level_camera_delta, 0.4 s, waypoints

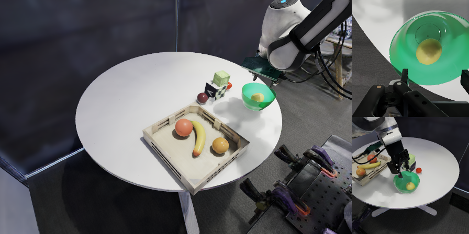R 384 457 669, 23 95 22, -70 1 71, 74. Camera 597, 1 71 71, 100 -1 0

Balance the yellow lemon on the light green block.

R497507505500500501501
